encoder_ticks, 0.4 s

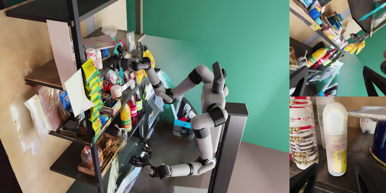R joints -37 -12 3 -117 2 65 4, 689 -123 425, 100 5 -1, 5 -100 -1, 56. L joints 21 9 36 -125 39 71 -74, 459 194 37, 53 -83 16, -55 -20 81, 81. Torso joints 707. Base. Camera 287 1334 1197, 9 -82 -56, -99 -11 0
1632,1912,2087,712,2066,2791,2095,56,2286,2147,2455,624,2492,2856,1208,81,707,0,0,2048

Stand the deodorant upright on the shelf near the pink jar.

1601,1883,2111,797,2007,2739,2049,56,2286,2147,2455,624,2492,2856,1208,80,707,0,0,2048
